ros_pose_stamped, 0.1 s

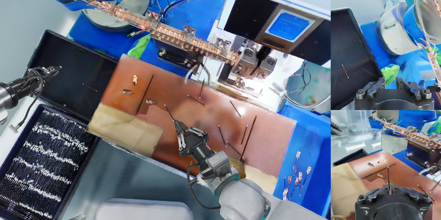R 513 -111 71, 71 51 -49, 59 -81 1, 3. L 650 259 89, 70 -31 -65, 38 -60 70, 21. Camera 348 -90 771, 27 1 -96, 5 -100 0
right_pose: {position: {x: 0.5131, y: -0.1110, z: 0.0707}, orientation: {x: -0.819, y: -0.270, z: -0.483, w: 0.153}}
right_gripper: {position: 0.0035}
left_pose: {position: {x: 0.6500, y: 0.2591, z: 0.0891}, orientation: {x: 0.844, y: 0.333, z: 0.295, w: 0.301}}
left_gripper: {position: 0.0214}

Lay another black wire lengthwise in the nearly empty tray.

right_pose: {position: {x: 0.5286, y: -0.0426, z: 0.0793}, orientation: {x: -0.808, y: -0.252, z: -0.508, w: 0.159}}
right_gripper: {position: 0.0000}
left_pose: {position: {x: 0.6245, y: 0.2075, z: 0.1172}, orientation: {x: 0.842, y: 0.279, z: 0.319, w: 0.333}}
left_gripper: {position: 0.0222}
